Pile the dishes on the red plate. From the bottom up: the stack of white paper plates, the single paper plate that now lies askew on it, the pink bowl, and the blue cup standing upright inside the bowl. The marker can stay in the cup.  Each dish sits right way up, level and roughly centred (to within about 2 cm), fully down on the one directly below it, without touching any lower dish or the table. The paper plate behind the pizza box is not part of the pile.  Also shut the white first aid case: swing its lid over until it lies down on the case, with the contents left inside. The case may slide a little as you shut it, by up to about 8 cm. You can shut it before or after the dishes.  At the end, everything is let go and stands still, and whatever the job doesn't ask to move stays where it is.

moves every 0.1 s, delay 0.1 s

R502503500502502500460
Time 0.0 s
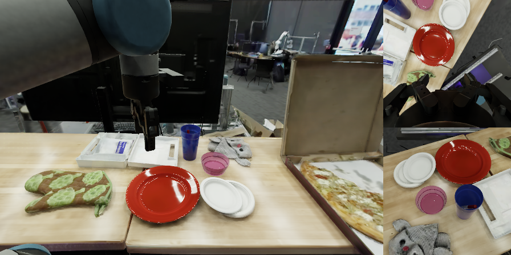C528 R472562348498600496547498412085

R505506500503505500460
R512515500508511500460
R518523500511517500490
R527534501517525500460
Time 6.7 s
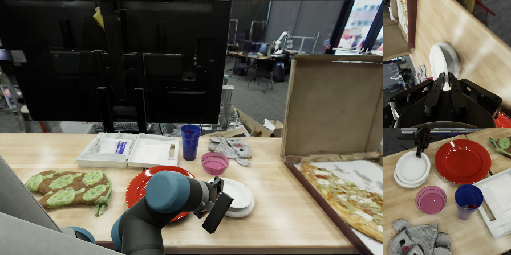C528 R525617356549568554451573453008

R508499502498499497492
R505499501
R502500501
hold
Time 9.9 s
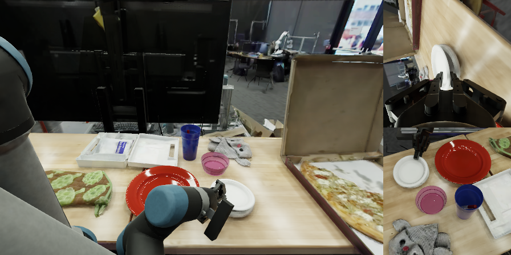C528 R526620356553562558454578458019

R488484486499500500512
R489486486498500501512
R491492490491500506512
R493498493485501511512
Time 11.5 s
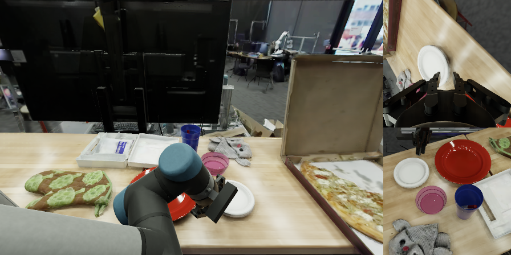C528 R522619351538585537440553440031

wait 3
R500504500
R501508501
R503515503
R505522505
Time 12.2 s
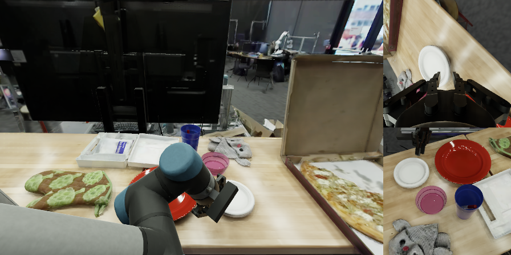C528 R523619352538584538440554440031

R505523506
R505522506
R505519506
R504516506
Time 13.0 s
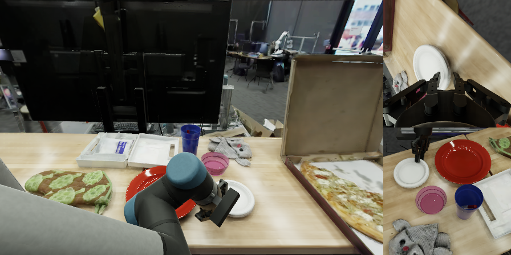C528 R525627355538585538440553441031

R501502502500500501469
hold
R500501500500500500480
R500501500500500500481
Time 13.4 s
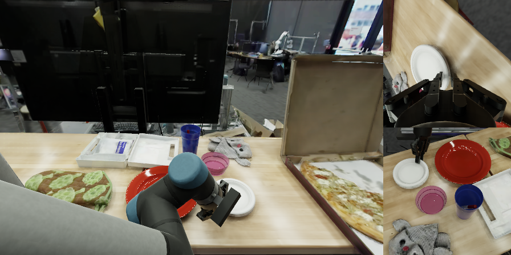C528 R526627355538585538440553441019

R499500500500500500481
R499495500
R499490500
R499476500
R500464500
R495459500
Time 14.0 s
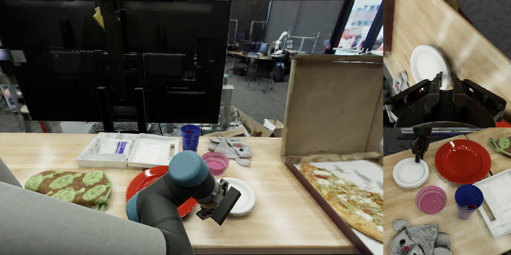C528 R526624355537585538439553441019

R490457500
R474466501499500500490
R460476502498500501490
R441485504497500502490
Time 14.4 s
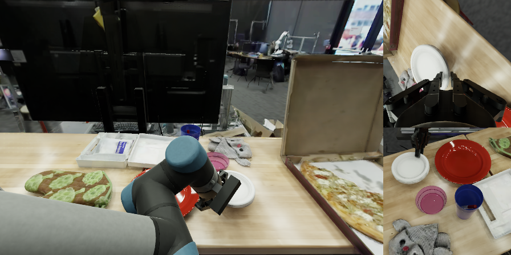C528 R522615355537585537439552440019

R427491505497500502490
R416495505496500503490
R409497505496500503490
R407499505496500503490
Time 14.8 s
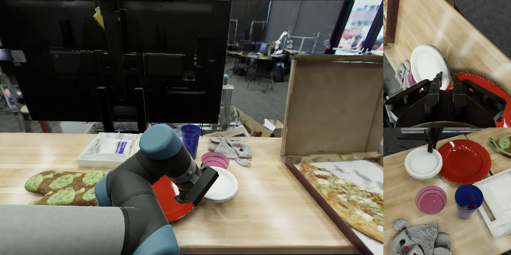C528 R504613357535587535438549439019

R405499505496500503490
R411500504497500503490
R417500503497500503490
R429500502497500503490
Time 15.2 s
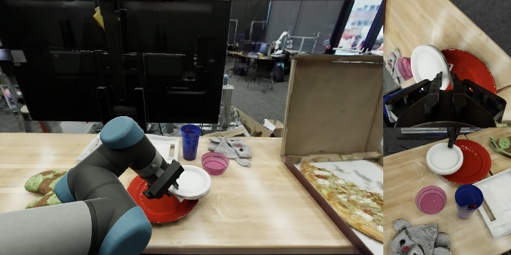C528 R482613359532589532437545437019

R439500501498500502490
R454500501
R466499501
R479498500
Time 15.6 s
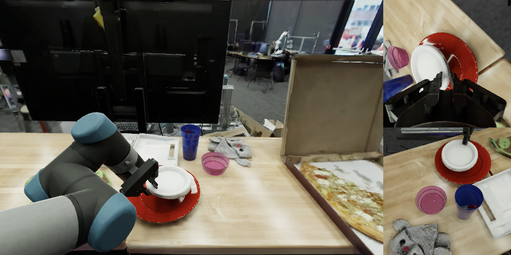C528 R468614360530590531436543436019

R488498500
R494498500
R498498500
R500498500
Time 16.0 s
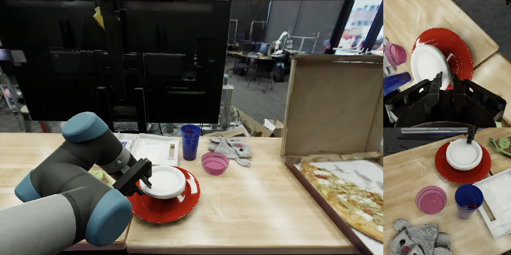C528 R465614360530590530436543436019

R500498500
R501498500
R501498500
hold
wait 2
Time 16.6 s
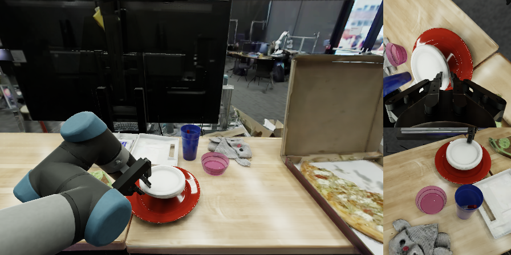C528 R465613360530590531436543437019

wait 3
R500505500499501501490
R500509500498500501490
R500517500497500500490
R499523500497500500490
R499524500497500500490
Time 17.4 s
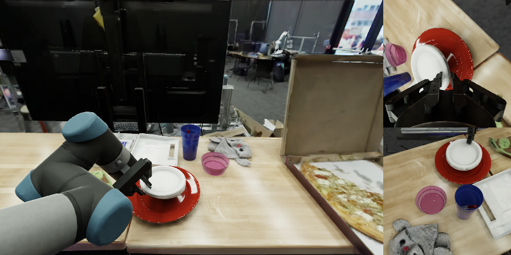C528 R466615360530591530436542436019

R498523499
R498520499
R498517499
R498513499499500500515
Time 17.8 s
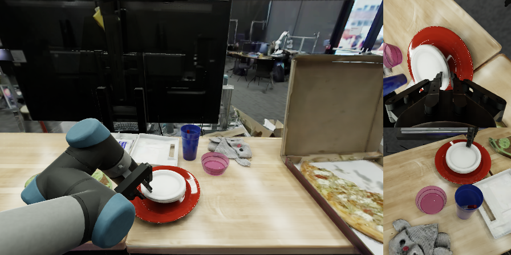C528 R466619360531591528436542436019

R498510499499500500515
R498507499499500500515
R498505499499500500515
R498504499499500501512
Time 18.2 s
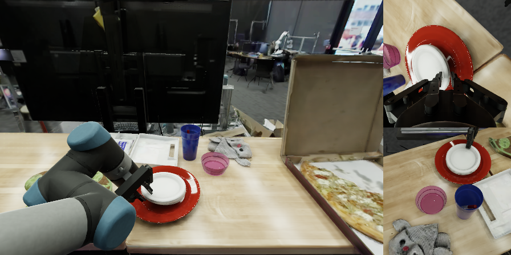C528 R466621360531591528436542436034

R498504499
R498504499
R498503499
R498502499
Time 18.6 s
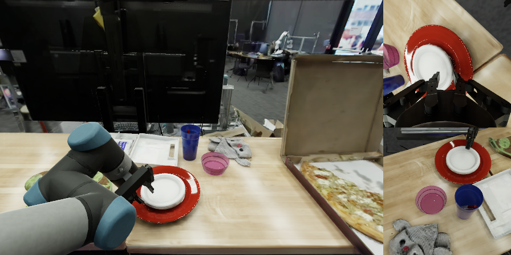C528 R466621360531591527436541435034

hold
hold
hold
hold
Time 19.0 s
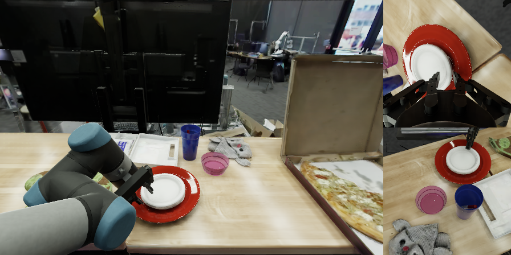C528 R465622360530592527435540435034

hold
R499494499
R498489497
R495481495
R493475494
R493467494
R494462495
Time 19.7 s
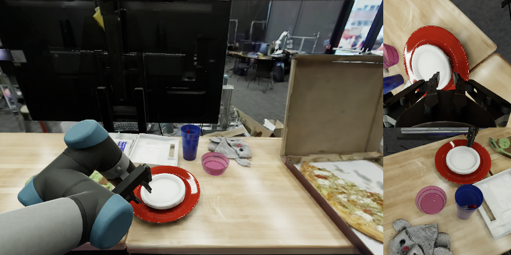C528 R463618358530592527435540435034

R501464500
R508467505500499500500
R523478515500498500500
R536487524499497501500
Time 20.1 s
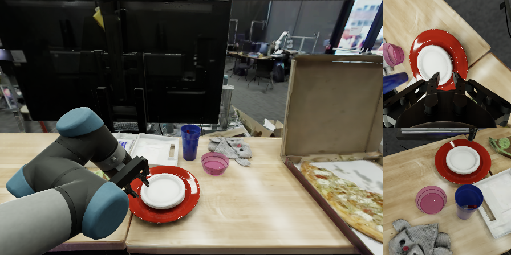C528 R464610358529592527436540435034

R555497537498495502500
R569503547497494503500
R581507555497493504500
R588510560496493504500
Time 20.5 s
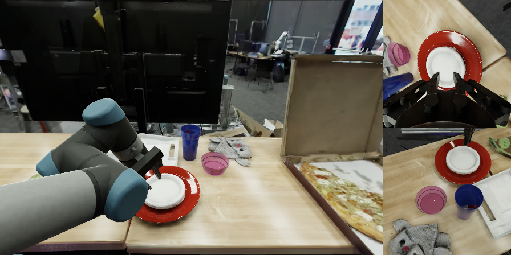C528 R476610367526593526438537431034

R591511561496493505500
R592512562496493505500
R587511557497493504500
R581511553497493504500
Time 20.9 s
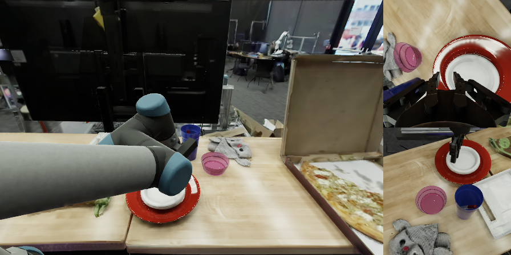C528 R497613382521595524441532426034

R569509545497494503500
R559508538498495503500
R545506528498497502500
R534504521
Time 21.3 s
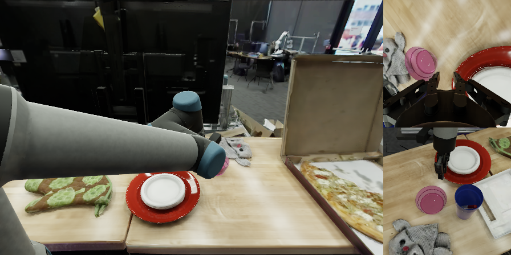C528 R512615392517596523444528422034

R523502513
R514501508
R509500504
R506500502
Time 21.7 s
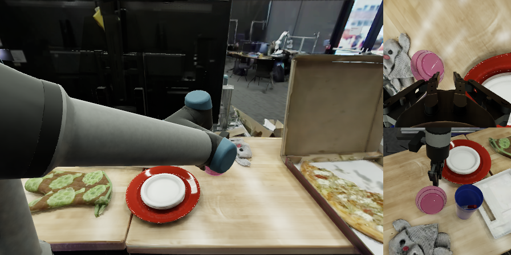C528 R517616395516596522444527422034

R505500501
R504500501
R504499501
R503499501
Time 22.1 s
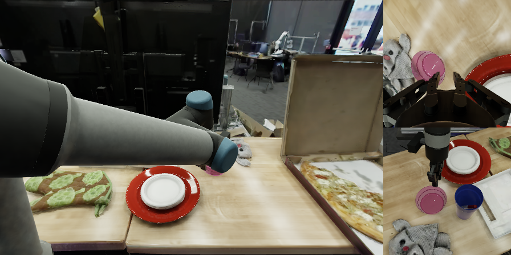C528 R517616395516596522444527422034

hold
hold
hold
hold
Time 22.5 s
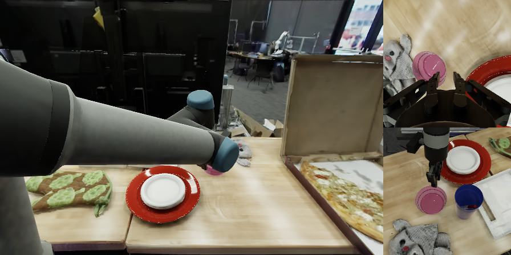C528 R518616396516596522444527422034

hold
R500504501
R501508502
R502513504
R502517505
R502520505
R502522505
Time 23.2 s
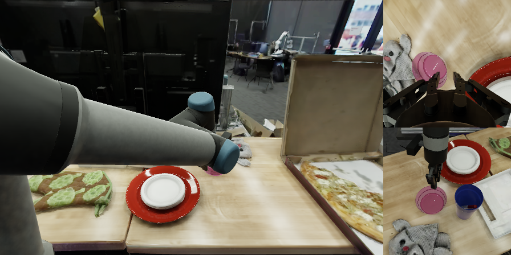C528 R519618397516596522444528422034

R501521505
R501521504
R500518503
R499516503
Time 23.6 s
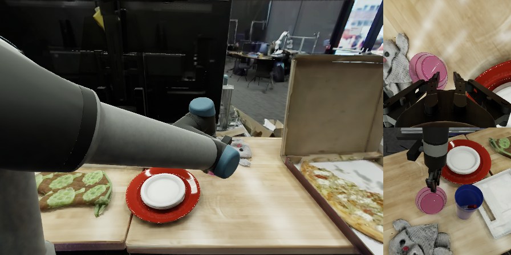C528 R520623398516596523444528422034

R499511502500499501466
R498507501500499501466
R498504501500499501466
R498503500
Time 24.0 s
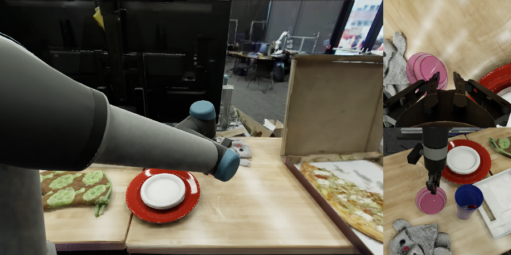C528 R520625398516596523444528422023

R498502500500500500477
R498502499500500500492
R499502499
R499502499
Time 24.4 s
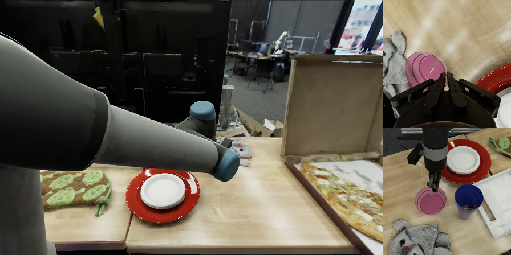C528 R520625398516596523444528422004

R499501499
R498501499
R498501499
R498501499
R499501499
R499501499
R499501499
R498496499
R498490499
R498477499
